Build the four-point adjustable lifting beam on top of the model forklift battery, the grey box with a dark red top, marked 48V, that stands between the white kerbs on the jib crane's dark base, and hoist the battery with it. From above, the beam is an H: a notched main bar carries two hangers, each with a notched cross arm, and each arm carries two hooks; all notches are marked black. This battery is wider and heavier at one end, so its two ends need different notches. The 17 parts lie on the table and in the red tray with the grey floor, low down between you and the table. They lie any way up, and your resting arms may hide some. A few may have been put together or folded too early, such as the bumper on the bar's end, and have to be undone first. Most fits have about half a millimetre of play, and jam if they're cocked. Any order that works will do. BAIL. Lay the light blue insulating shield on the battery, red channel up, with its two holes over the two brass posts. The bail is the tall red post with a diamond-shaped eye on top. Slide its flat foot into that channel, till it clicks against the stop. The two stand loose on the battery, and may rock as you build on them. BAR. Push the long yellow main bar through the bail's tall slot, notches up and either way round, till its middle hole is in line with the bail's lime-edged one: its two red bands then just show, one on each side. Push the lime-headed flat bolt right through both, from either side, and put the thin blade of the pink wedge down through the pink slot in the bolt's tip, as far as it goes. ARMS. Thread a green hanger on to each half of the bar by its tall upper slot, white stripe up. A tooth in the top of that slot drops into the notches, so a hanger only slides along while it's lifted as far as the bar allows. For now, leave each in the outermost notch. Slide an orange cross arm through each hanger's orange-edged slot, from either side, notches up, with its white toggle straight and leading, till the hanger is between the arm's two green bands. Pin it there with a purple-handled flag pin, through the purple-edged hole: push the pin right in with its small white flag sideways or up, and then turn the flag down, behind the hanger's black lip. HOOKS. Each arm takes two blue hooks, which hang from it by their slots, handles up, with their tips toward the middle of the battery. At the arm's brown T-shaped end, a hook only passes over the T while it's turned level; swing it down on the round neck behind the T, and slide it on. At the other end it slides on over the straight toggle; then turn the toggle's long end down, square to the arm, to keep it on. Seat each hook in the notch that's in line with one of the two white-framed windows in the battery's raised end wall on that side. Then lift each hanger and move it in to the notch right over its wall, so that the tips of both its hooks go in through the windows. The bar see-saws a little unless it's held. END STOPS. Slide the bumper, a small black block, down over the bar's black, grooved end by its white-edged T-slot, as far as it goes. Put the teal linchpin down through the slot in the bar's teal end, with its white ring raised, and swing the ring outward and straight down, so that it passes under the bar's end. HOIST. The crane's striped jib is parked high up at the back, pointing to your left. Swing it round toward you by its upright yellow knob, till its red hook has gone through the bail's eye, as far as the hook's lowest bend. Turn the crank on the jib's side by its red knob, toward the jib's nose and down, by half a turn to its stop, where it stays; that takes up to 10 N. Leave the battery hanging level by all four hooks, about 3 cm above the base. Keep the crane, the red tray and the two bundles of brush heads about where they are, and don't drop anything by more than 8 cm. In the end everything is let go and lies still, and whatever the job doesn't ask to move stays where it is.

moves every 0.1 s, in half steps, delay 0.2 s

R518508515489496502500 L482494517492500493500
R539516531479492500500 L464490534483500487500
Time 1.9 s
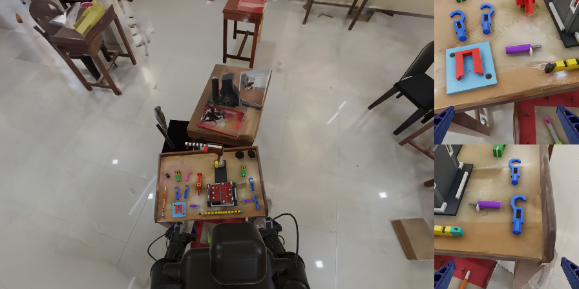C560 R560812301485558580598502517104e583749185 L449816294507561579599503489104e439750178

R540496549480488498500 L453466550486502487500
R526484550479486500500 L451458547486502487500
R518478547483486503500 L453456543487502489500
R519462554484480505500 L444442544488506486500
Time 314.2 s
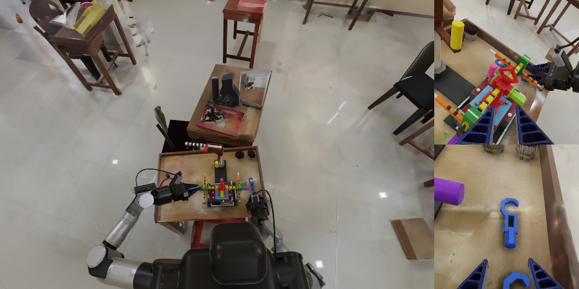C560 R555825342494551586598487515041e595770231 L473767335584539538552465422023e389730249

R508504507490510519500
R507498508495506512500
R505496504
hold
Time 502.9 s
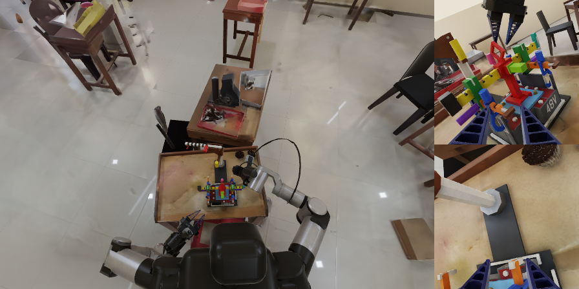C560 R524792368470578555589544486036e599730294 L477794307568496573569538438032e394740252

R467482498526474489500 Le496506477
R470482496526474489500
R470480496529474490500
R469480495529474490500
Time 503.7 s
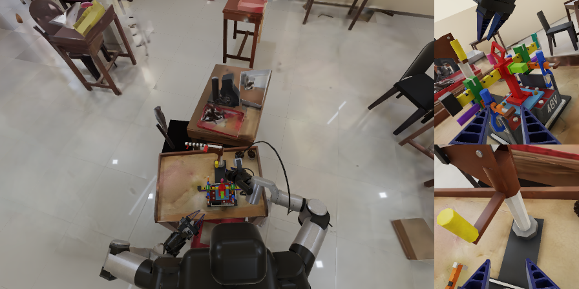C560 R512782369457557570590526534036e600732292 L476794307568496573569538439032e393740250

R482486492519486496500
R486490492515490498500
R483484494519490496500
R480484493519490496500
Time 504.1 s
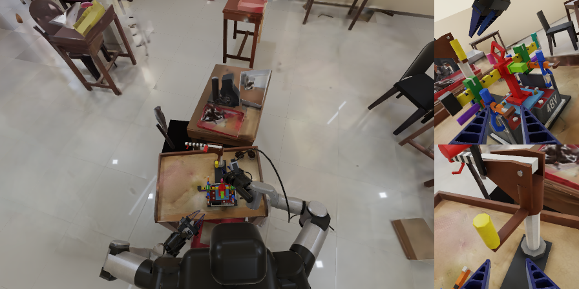C560 R507777368450546574586515549036e601734290 L476794307568496573569538439032e393740250

R485490495512492497500
R488496495509494499500
R487496498509494499500
R487498498509494499500
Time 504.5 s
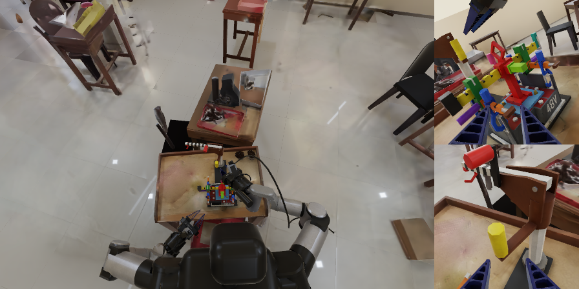C560 R505774367447538576583507555036e602736289 L476794307568496573569538439032e393740250

R489498502511496498500
R488500500509496499500
R488498500509496499500
R494498501507496500500
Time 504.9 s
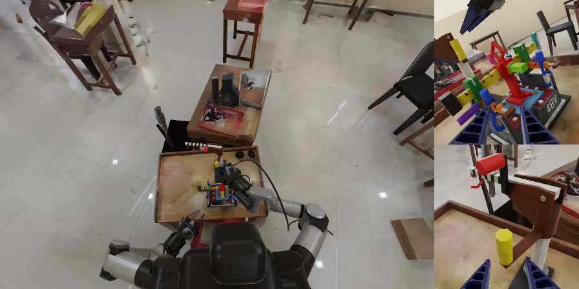C560 R502773367444533576581503558036e601739288 L476794307568496573569538439032e393740250

hold
hold
hold
hold
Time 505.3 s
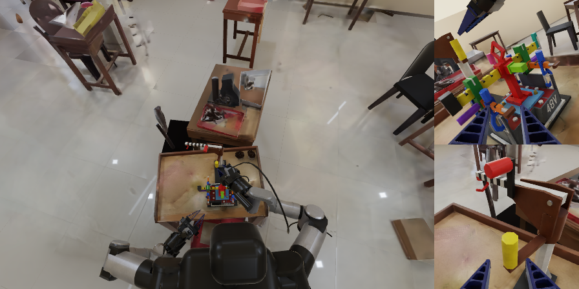C560 R501773367442530576580501560036e601741287 L476794307568496573569538439032e393740250

Re495524487
Re488550472
Re482562464
Re476562463
Re471566457
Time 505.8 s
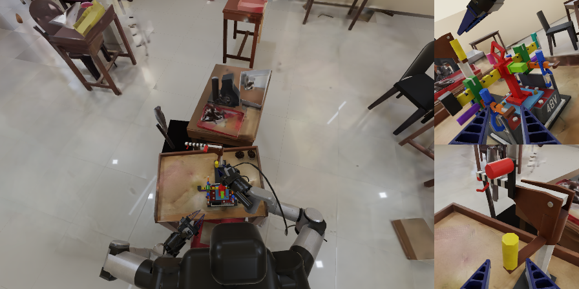C560 R500773367442530576579499561036e599746284 L476794307568496573569538439032e393740250

R505500501e463570452
R508500502e457570449
R509502504e451568447
R508502502e444566447
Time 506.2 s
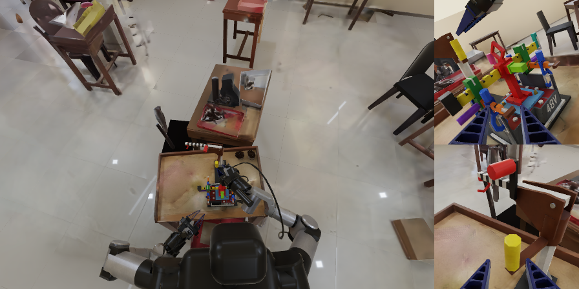C560 R500773367442530576579500561036e595756278 L476794307568496573569538439032e393740250

R510504501e436566445
R510504501e428562442
R508504502e434550453
R507504500
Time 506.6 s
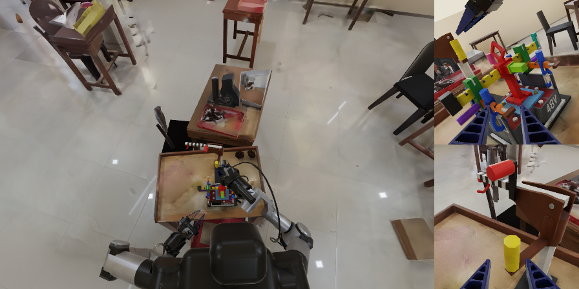C560 R500772367442530576580500560036e588764272 L476794307568496573569538439032e393740250

R507504500
R504504500
hold
hold
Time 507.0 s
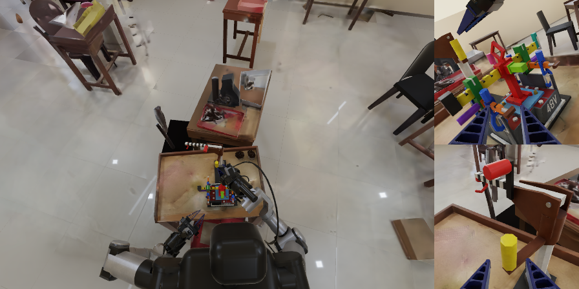C560 R501773367443530576580501560036e583768268 L476794307568496573569538439032e393740250

hold
hold
hold
hold
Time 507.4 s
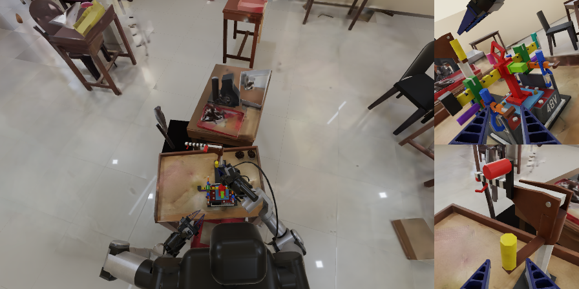C560 R501773367443530576580501560036e581770267 L476794307568496573569538439032e393740250

hold
R490512515
R481522527
R482518522
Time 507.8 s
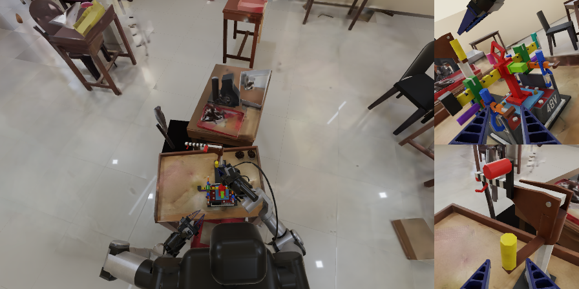C560 R501773368443530576580501560036e580770267 L476794307568496573569538439032e393740250

R485514518
R485512518
R486512515
R489508513e504490519
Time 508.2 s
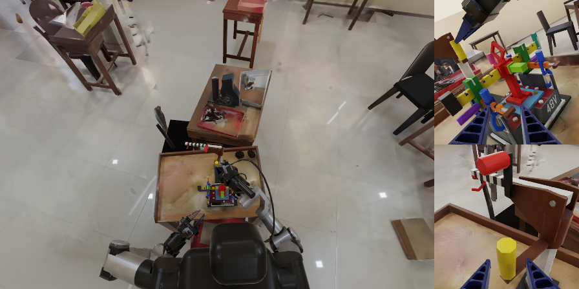C560 R498777372443530576580501560036e577769269 L476794307568496573569538439032e393740250

R492506509e508488518
R493504508
R492506507
R492504509
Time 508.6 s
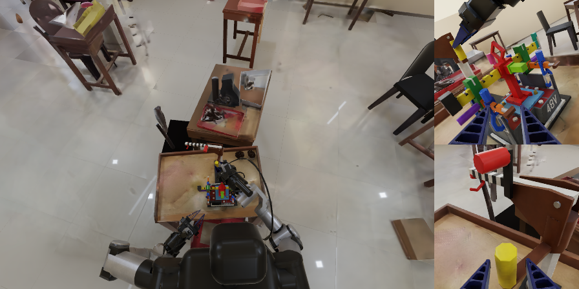C560 R496779375443530576580501560036e577768272 L476794307568496573569538439032e393740250

R491506508
R492504507
R495502503502500499495
R496498500502500499495e507494508
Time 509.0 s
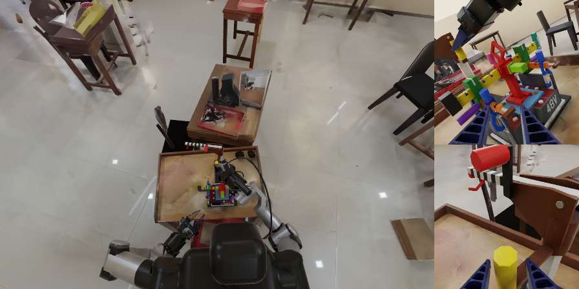C560 R495780376443530576580501560036e576768273 L476794307568496573569538439032e393740250

R497498499500500500495e508494507
R497496499502500499495
R497496499502500499495
R500500500500500500495
